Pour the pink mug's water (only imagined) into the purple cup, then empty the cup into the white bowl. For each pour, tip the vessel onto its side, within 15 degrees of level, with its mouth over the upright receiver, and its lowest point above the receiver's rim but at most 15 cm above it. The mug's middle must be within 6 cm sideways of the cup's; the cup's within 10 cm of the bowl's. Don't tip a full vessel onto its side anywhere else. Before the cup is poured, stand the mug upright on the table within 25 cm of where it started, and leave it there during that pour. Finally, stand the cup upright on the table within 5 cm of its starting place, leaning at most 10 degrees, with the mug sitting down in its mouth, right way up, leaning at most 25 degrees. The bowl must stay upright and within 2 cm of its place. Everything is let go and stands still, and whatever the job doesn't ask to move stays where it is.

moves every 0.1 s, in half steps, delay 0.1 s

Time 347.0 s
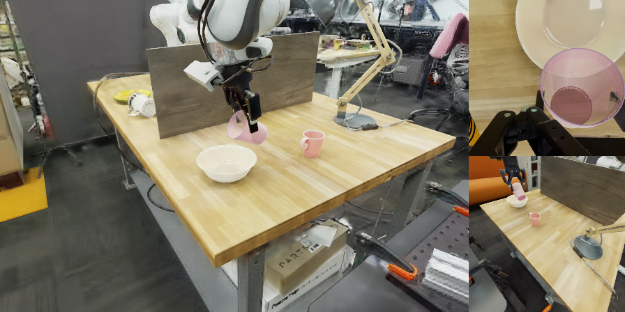C529 R507575423523597512453500588068e567445350

R471514509526490454490
R471514507526494454490
R473512507520496466490
R473512507520498466490
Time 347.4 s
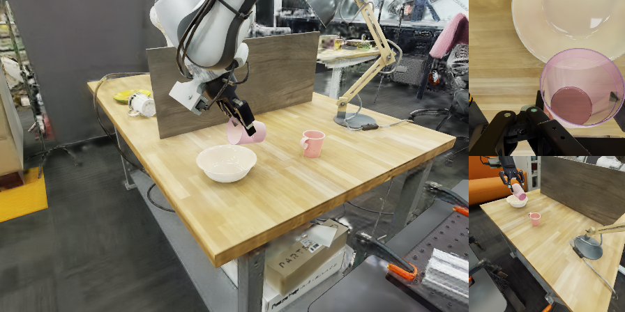C529 R506576423541588523450501587068e558451347

R475512506520498464490
R477510506519498468490
R474510504514496474490
R478510503508496483490
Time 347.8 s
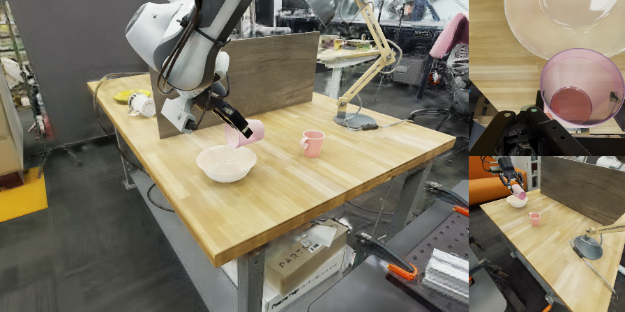C529 R505577423555577531451500587068e551459344

R483506504504498491490
R486504503
R488502503
R489502499
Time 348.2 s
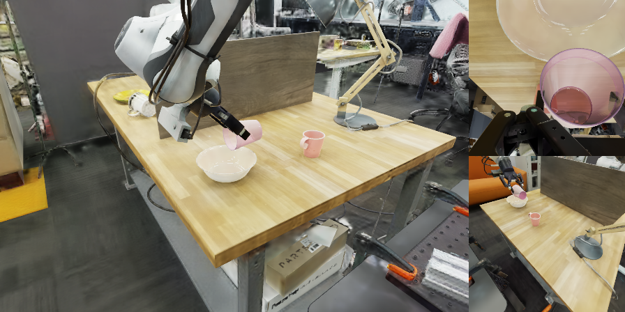C529 R504577424559573534451499587068e547464343

R489504497
R491504496
R493506496
R495506495
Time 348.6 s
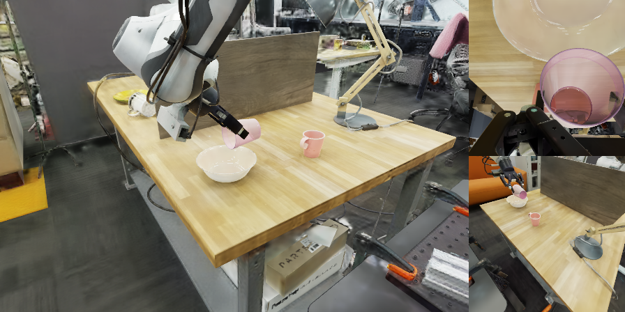C529 R503577424559573535450499587068e547464343

R497504495
R499502496
hold
hold
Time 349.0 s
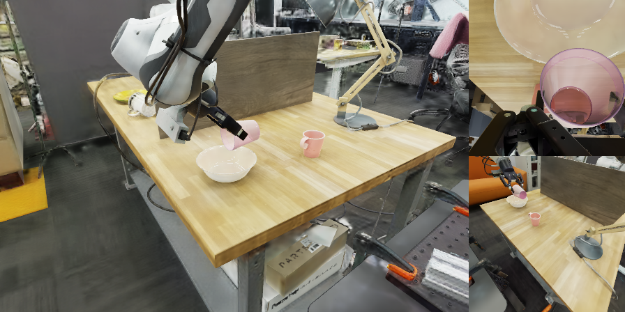C529 R502578423560572535450500586068e546465343

hold
hold
R504500501496502507490
R507498502495504512490
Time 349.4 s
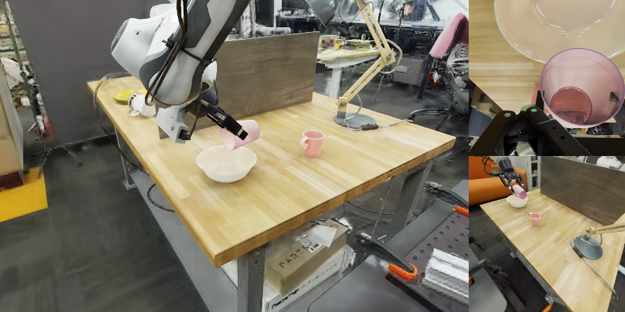C529 R502578424560572535449500586068e547465344

R513496509487508524490
R517492512482510535490
R526490514476512545490
R534486512476514551490
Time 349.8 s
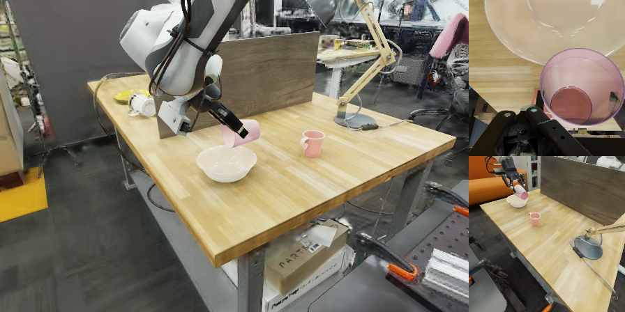C529 R503578427555578530452500588068e549462346

R539484507474514554490
R537484501474514554490
R538490503477514555490
R535496510479516555490
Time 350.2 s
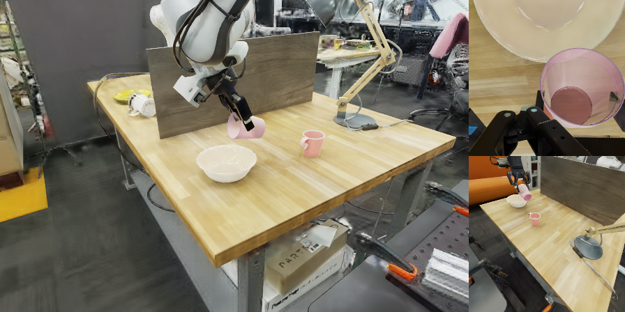C529 R507576432536592516459500591068e558453352

R534504522483516556490
R534510535485516555490
R534512543487518555490
R533512547488518552490
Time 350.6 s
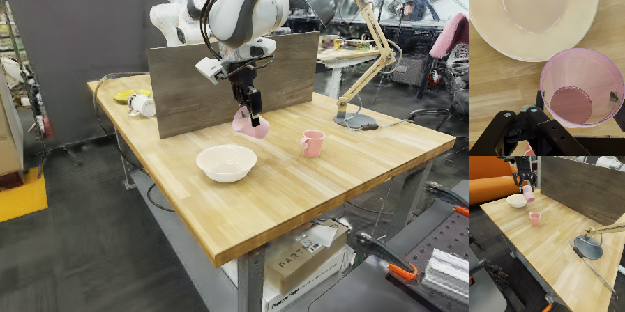C529 R511577439512599504466500594068e568448359

R531512550488518552490
R532512552490518552490
R530510554490520552490
R533512556492520551490
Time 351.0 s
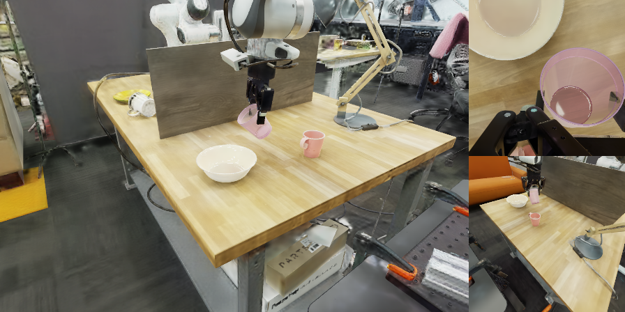C529 R515579449482598495475500597068e576448369

R534516560494522549490
R535524563493522547490
R541532564493520547490
R542540568495520547490
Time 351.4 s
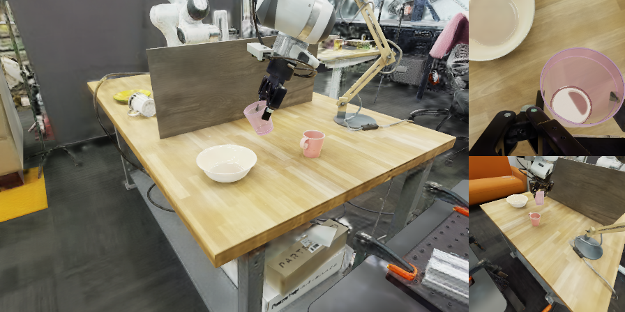C529 R518580456459591492482500598068e584449376

R543544563495518545490
R540544552495514538490
R533540541496512532490
R519532526497510519490
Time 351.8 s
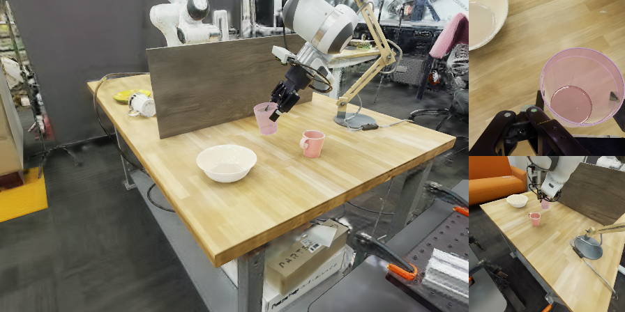C529 R525584465439579494489499599068e593453385

R511532518495508514490
R507532511496506509490
R506534507496506507490
R512536505496506507490
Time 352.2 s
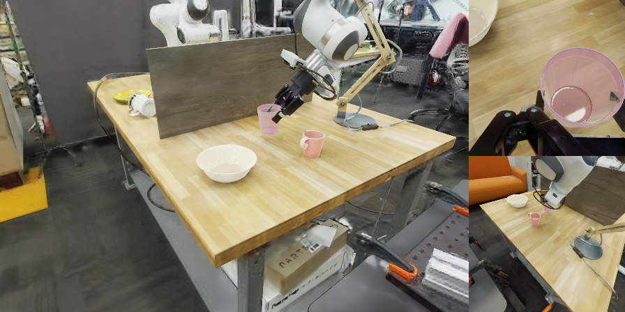C529 R526586469432573495491499600068e596457390

R516538506496508507490
R516538504497508503490
R513538501496506501490
R510536498496506499490
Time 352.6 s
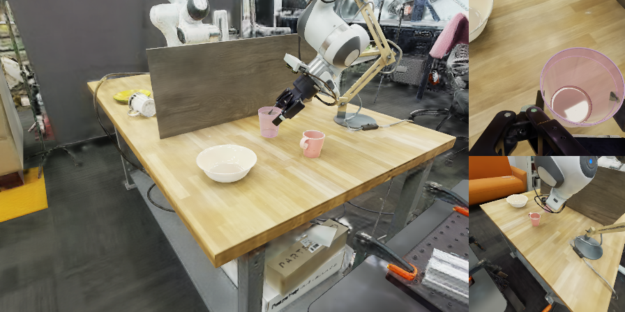C529 R527589470429570495492498600068e597460392

R507530496496506499490
R507524496496506499490
R510522498498506499490
R512520497498506499490
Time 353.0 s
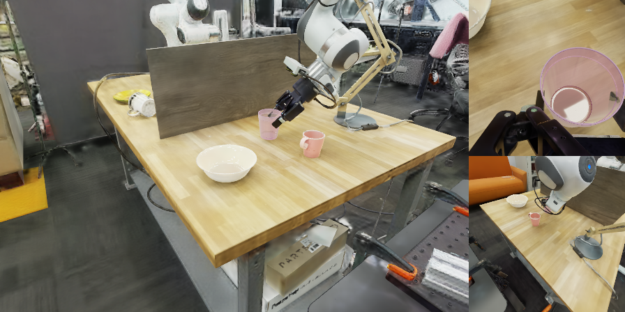C529 R527590470429570495492499600068e597461393

R511520495497506497490
R513520495495506497490
R511518495497504497490
R511514495
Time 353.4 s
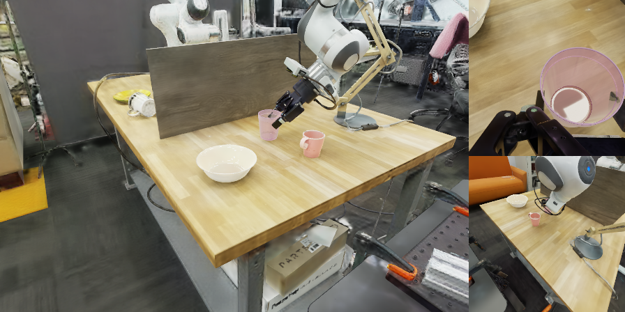C529 R527591470428570495493499600068e597462393

R508508498
R506504500
R506500500
R504500499
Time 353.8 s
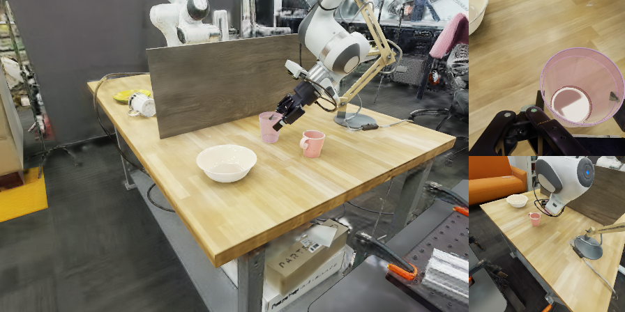C529 R528593470429570495494500600068e598462394

hold
hold
R501498496
R501498496
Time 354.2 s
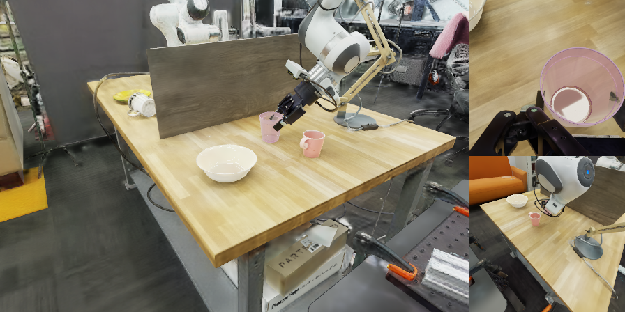C529 R528593470429570496494500600068e597462394

R501498496
R501498496
R501498496
R501498496
hold
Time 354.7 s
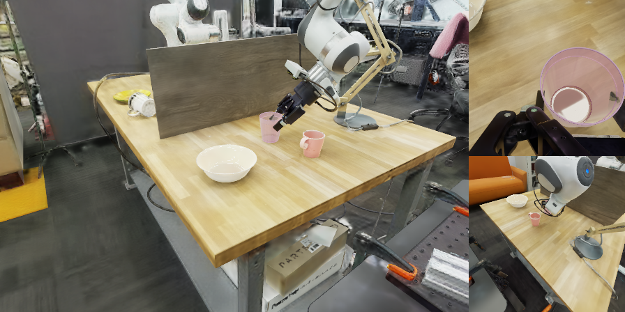C529 R528593470429571496494500600068e597462394

R502498500500500500520
R502498500500500500520
R511488501500500500520
R519478503500500500512
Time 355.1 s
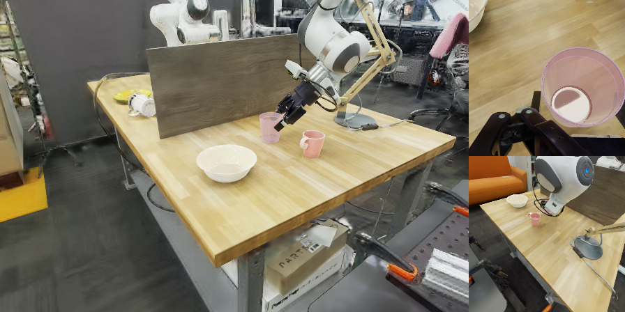C529 R528593470430571496494500600079e597461393

R542452504501498498500
R563430503501494496500
R574416492505484486500
R580410480505474478500
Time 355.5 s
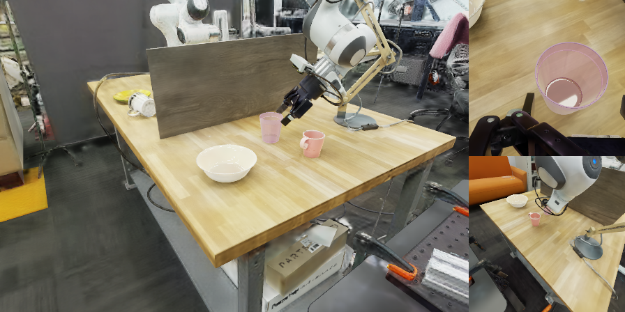C529 R534588472431573498495498600088e598458391

R567430456507466469500
R555452439507462463500
R542478421509460461500
R536496415510458458500
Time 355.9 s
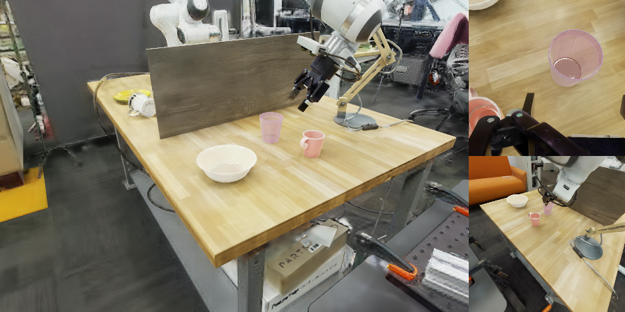C529 R544577469443582494480494598088e599448383

R539504418512458458500
R543506423514460457500
R542504430516462457500
R540502436515464461500
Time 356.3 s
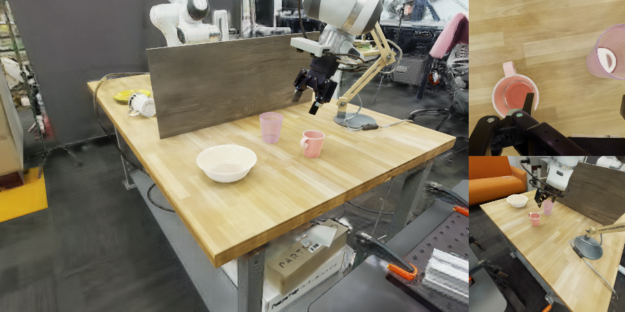C529 R550577456465593489458495591088e596442374

R535500450513470468500
R531500459510474475500
R529500468509478477500
R527500475507480480500
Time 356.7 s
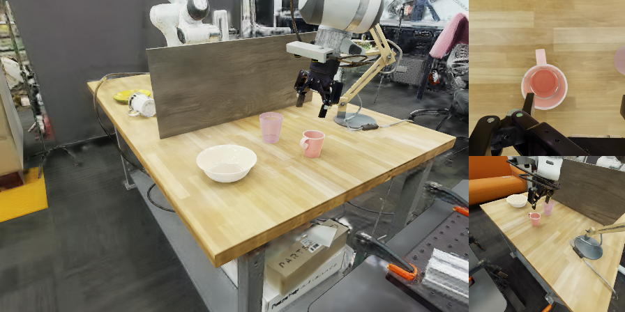C529 R553577450478597491448496585088e595439368

R521500478506484482500
R518500483506484484500
R515502488505488488500
R516502490505488488500
